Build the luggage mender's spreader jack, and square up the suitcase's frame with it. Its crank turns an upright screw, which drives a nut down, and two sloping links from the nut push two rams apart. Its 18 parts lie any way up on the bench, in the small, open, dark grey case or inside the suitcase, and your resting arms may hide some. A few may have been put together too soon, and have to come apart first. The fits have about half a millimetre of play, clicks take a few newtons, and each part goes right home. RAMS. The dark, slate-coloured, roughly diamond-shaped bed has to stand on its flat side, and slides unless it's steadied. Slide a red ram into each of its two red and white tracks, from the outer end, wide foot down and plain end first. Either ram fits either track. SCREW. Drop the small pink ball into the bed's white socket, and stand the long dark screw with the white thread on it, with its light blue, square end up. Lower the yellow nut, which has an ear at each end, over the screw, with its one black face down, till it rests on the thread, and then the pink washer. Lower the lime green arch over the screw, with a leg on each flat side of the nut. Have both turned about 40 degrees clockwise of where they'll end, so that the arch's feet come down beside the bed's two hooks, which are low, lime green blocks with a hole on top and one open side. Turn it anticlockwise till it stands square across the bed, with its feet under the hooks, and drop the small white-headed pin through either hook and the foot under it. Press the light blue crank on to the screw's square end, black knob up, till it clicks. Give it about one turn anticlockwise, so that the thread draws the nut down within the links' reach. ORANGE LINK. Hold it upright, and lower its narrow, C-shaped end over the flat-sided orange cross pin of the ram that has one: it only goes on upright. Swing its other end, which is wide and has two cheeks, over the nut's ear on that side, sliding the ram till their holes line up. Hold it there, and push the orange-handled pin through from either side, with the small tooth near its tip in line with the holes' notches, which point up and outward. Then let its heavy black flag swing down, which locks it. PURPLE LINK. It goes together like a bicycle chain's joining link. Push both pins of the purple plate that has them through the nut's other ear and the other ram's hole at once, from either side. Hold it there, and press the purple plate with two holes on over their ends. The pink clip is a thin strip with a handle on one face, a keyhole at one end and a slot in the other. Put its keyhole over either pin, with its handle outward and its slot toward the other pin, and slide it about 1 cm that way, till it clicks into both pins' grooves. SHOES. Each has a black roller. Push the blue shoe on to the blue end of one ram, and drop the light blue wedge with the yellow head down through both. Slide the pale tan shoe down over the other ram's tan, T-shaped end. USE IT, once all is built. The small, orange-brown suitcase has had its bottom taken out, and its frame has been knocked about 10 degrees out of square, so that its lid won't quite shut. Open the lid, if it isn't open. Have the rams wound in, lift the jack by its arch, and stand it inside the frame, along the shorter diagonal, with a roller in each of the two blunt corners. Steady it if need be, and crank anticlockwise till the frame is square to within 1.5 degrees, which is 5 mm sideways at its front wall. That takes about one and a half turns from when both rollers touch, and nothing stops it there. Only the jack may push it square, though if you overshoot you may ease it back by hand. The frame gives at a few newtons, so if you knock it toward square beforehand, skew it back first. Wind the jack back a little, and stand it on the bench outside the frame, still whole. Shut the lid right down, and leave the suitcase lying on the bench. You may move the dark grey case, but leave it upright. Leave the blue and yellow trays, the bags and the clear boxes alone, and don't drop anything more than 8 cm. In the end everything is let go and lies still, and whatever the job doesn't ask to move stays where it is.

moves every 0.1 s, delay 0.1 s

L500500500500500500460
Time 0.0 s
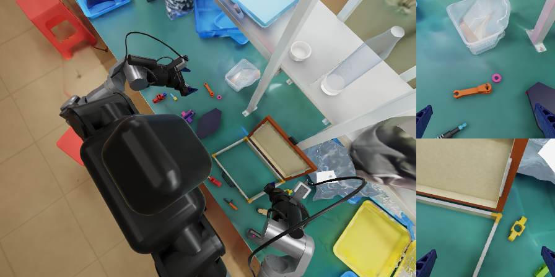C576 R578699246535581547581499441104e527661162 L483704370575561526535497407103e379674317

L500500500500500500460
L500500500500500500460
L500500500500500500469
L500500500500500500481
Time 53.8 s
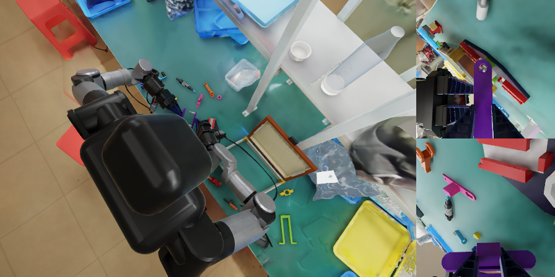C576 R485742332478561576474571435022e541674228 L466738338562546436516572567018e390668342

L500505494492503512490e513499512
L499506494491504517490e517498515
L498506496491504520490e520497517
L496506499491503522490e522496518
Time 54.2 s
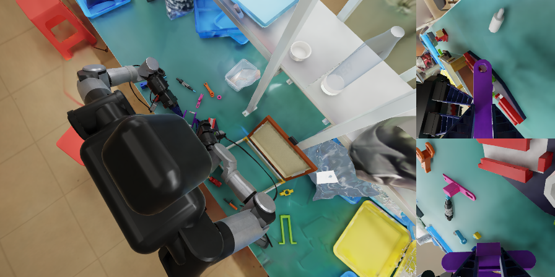C576 R485742332478561576474571435022e541674228 L466740335548550428500582557018e395667347

L493506502492503524490e523494519
L491505506494502525490e523493518
L490504510496501525490e521491516
L490503512498500524490e519490515
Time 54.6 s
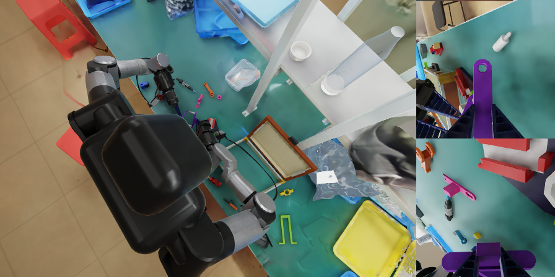C576 R485742332478561576474571435022e541674228 L463742337527556421472583549018e404664354

L490501513500499522490e516490513
L490500512501499518490e512491510
L492500510501499514490e510493507
L495500507501499509490e506496504
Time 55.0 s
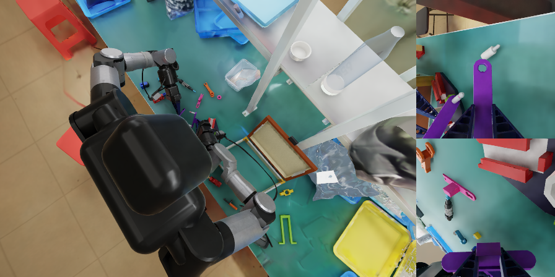C576 R485742332478561576474571435022e541674228 L460743342513561422450572548019e409661358

L497500504500499503490e502498502
L498500501
L498501500
L498500500
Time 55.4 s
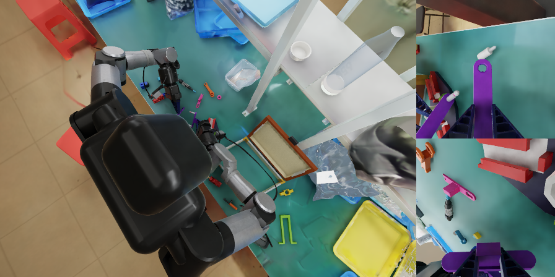C576 R485742332478561576474571435022e541674228 L459743343512562422448571548019e411661359

hold
hold
hold
L500501500500500502490e502500501
L501503499501500505490e504499502
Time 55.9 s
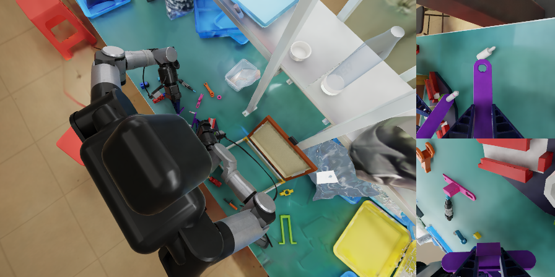C576 R485742332478561576474571435022e541674228 L459743343512562422447570548019e411660359

L503505500502499508490e508499503
L504507499502498512490e511499504
L504508500503498515490e515498505
L505509500505498517490e517497505
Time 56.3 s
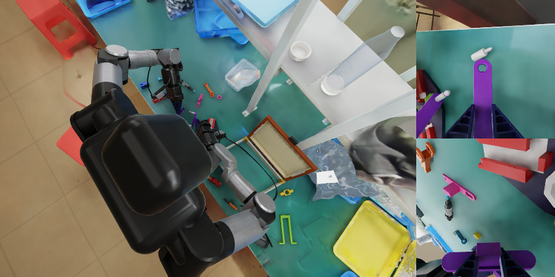C576 R485742332478561576474571435022e541674228 L460746342503565424435559548019e415660361

L505510502507497518490e517496505
L506510503508496518490e518495505
L505509506509495518490e519494505
L504508508511495517490e519493505
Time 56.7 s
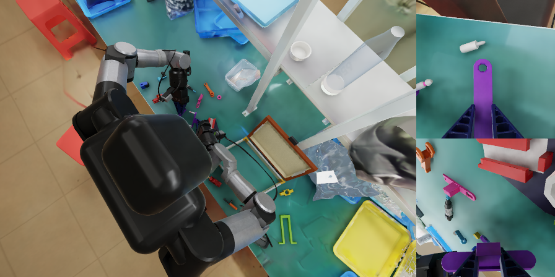C576 R485742332478561576474571435022e541674228 L461750344489572432418533547018e422658363

L504507510511495516490e518492505
L504505511511495514490e517493504
L504505512511495511490e514493503
L503503510509496509490e512494503
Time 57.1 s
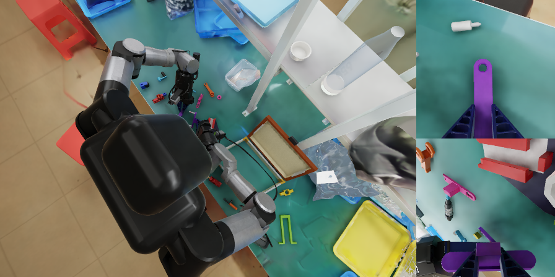C576 R485742332478561576474571435022e541674228 L463753348479579443410507543018e429656364

L502502508507497507490e510495502
L502501505505498504490e506497501
L501500503e502499501
hold
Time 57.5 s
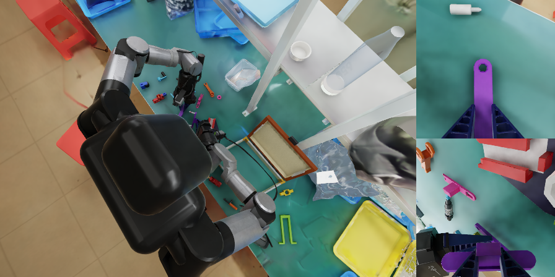C576 R485742332478561576474571435022e541674228 L463753351475582448408498540018e431654365

hold
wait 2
L501502501
L501504501
L501504500
